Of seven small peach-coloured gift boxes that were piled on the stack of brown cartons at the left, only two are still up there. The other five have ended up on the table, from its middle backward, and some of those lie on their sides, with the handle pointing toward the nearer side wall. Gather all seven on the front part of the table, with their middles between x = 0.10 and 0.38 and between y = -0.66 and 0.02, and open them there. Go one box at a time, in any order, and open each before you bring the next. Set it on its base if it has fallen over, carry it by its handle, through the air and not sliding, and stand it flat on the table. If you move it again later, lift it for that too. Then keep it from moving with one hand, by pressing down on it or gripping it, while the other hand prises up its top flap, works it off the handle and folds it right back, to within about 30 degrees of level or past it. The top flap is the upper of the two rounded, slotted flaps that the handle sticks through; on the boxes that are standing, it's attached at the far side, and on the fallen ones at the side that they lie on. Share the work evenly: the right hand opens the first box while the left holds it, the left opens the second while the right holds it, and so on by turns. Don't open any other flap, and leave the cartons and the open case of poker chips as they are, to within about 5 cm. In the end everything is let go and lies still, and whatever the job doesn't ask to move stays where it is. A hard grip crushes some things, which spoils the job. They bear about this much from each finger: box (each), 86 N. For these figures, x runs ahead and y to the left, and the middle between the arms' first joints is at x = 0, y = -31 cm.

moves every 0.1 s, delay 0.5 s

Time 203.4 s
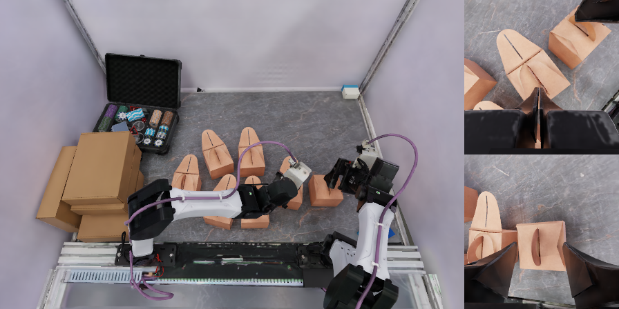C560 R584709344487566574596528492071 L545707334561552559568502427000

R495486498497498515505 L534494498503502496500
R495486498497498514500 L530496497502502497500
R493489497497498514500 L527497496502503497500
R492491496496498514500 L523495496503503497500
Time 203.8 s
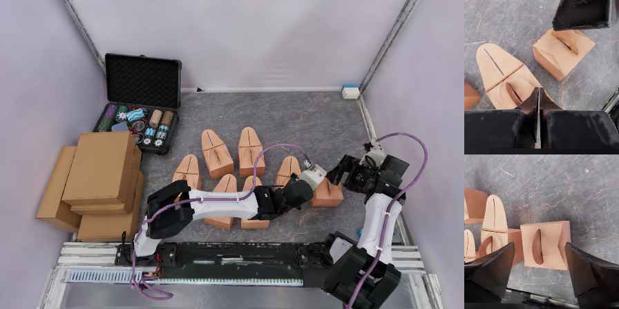C560 R585708344478567571590541489078 L558709333564551558567502425000

R492492497497498514500 L519494497503503497500
R492493497497498513500 L519493497503503497500
R492492497498498512500 L519492496502504496500
R492491497498498509500 L517490496502503496500
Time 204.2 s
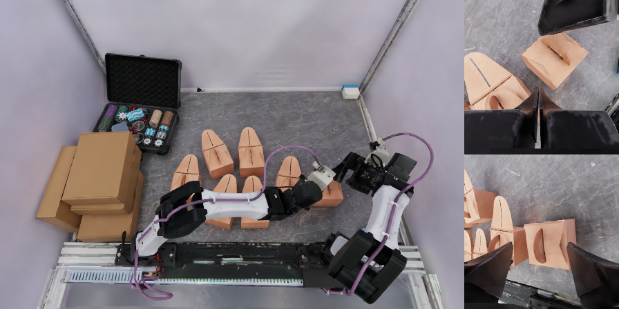C560 R586707345472566570586550487083 L565711334565549558566501425000

R493492497498499510500 L516490496502504496500
R493495497498499512500 L516491497502504496500
R493495497498499511500 L516490497502504496500
R493494497498499509500 L514490496501503496500
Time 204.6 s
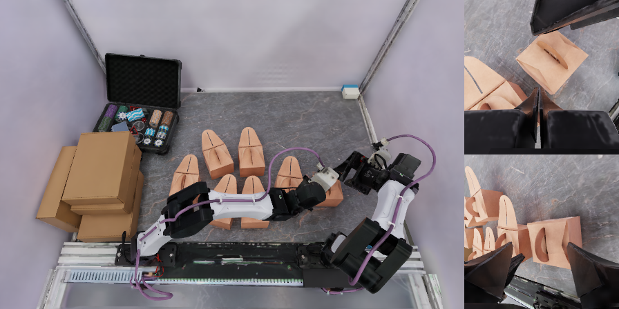C560 R586707345465565568580558485083 L568714334565549558566502425000

R492491497499498506500 L513488495501503497500
R493489497500499504500 L512487495501503496500
R494490498500499504500 L512486495501503496500
R494490498500499504500 L511489494501503497500
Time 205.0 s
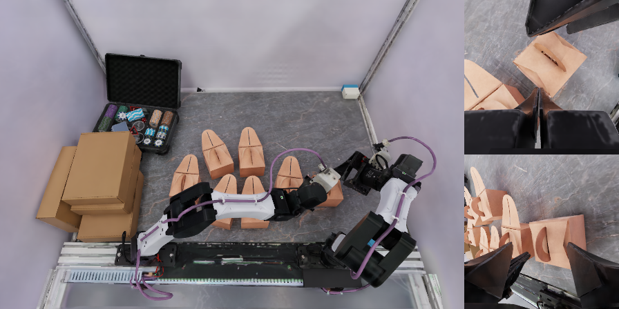C560 R586708345460563566575564484083 L569715334566548557565502424000

R494491498500499503500 L510490495501502497500
R495494498 L507493497
R497497498 L503498498
R498498498 L501501497
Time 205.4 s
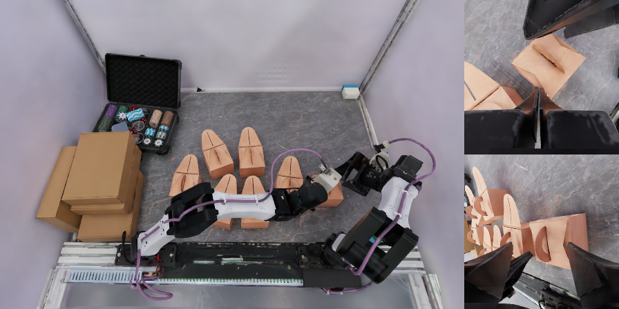C560 R586709344459563566574565484083 L570715334567548557564502423000

L500502498
hold
hold
hold
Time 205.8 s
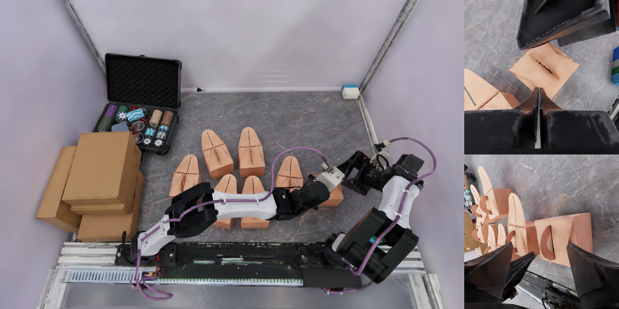C560 R584706344456562565572568484083 L572712334569545557564501423000

hold
hold
hold
hold
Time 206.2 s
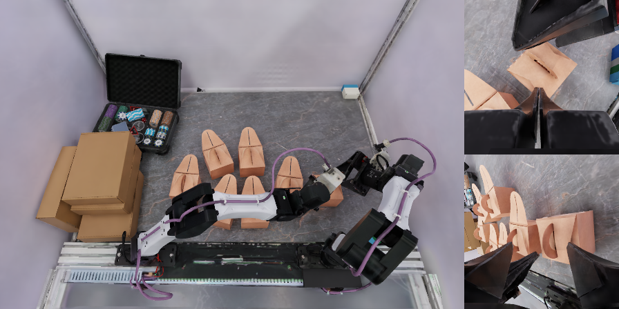C560 R584706344456562565572568484083 L573712334569546556563501422000

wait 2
R501503501501500499500 L499502499
R501505501502501499500 L500504498501501500500
R501508501503501499500 L500508496
R500511499 L500513494
R499512498 L498515494
R498511498 L496519495500501502500
R498509498 L495520497
R497510497 L495519498
R497510496 L496517498
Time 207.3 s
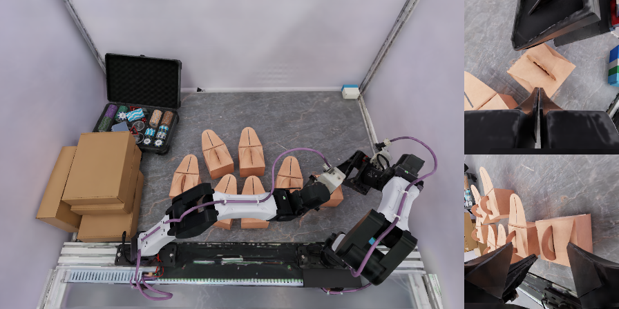C560 R585706345458561567573566486083 L574711333570543556563500422000

R497510496 L496517498
R497509497 L495517498
R496509497 L495516498
R496508497 L495514498
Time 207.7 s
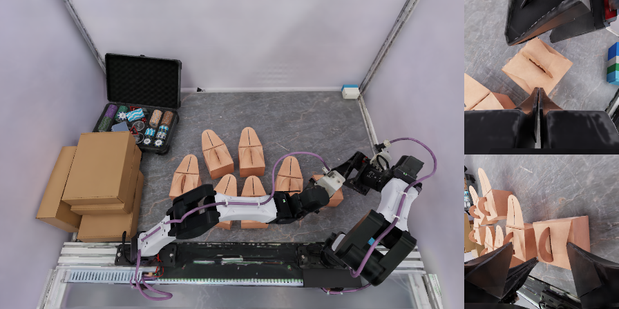C560 R585707345459560568574566486083 L574714332571543556562500422000

R496509496 L495514498500500503500
R496507497 L494514498500500504500
R498504498 L494514498500500504500
L494514498500500504500
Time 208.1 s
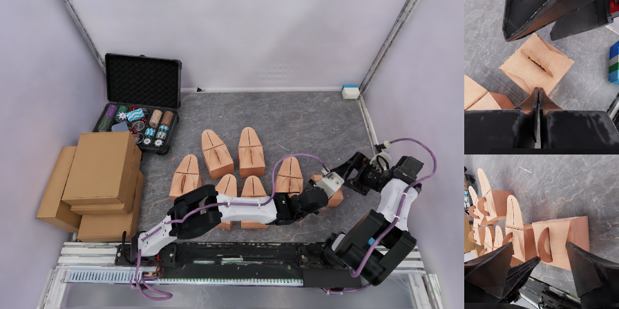C560 R586707345459560568574566486083 L574715332571543556562499422000

L494514498500500504500
L493513498499500505500
L493513498499500505500
L493513499499500506500
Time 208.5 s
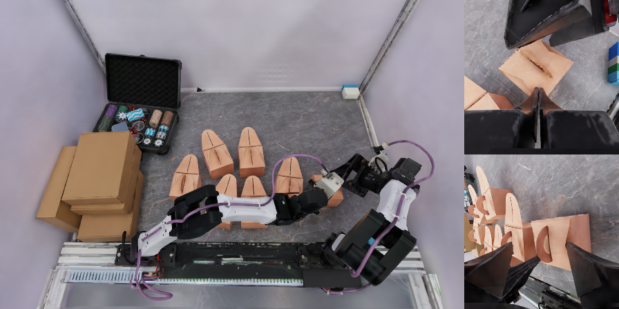C560 R584709344458560568573567486083 L574715332572541556562499421000

L493513499499500505500
L493513499499500505500
L493512499499500505500
L494512499499500505500
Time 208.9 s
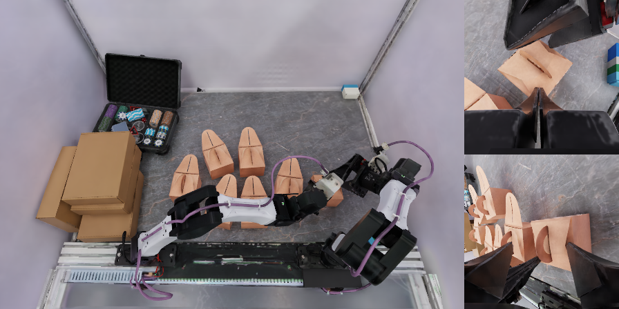C560 R584709344457560568573567486083 L574715332572540556562499421000

L494511499499500505500
L494511499499500505500
L494511499499500505500
L494511499499500505500
L494510499499500505500
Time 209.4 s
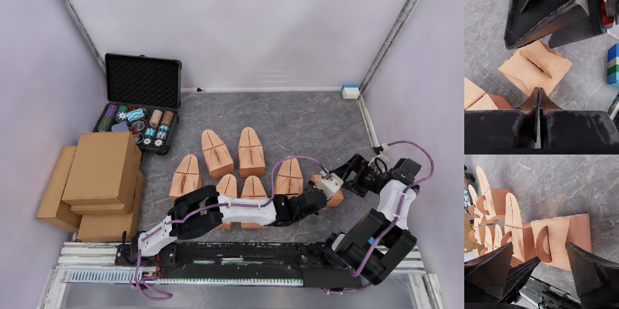C560 R585709344457560568573567486083 L574715332572540557562499422000

L495510499499500505500
L495510499499500505500
L495510499499500505500
L495510499499500505500
L495510499499500505500
R500503500 L495510499499500505500
R500505500 L495510499499500505500
R500509501 L496511499499500505500
R501510502 L497511499499500505500
R498508503 L499512499499500505500
R495507503 L500512499499500505500
R492505503 L500512499499500504500
R490503502498500497500 L500512499499500504500
R490497502497500497500 L501512499499500503500
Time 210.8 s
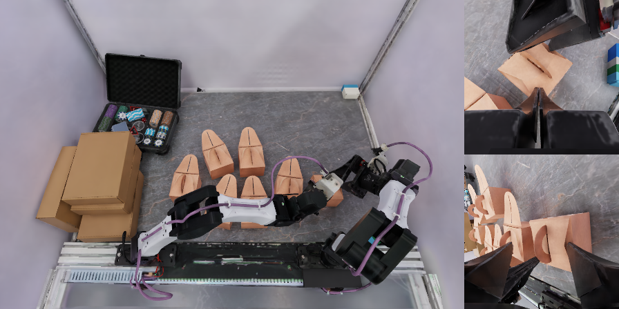C560 R584711344457560567571568485083 L574715332572540557562499422000

R490491502497501498500 L501512499499501503500
R490483505497501499500 L500511499499501503500
R490475509 L498511499499501503500
R493470522 L497511499499501503500
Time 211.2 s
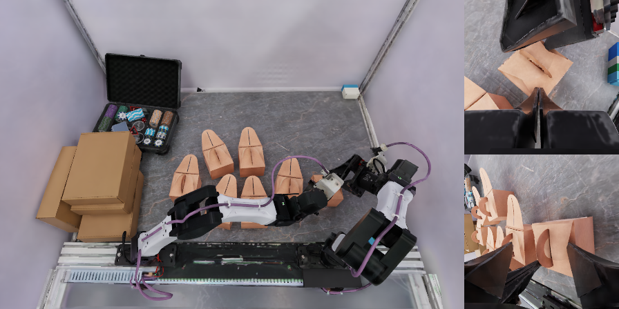C560 R583711345456558569572569488083 L574715332572541557562499422000

R497470533 L496510499498501503500
R502478531 L496510498498501503500
R504495534499503498500 L496510499499501503500
R506507538500503497500 L496510498499501503500
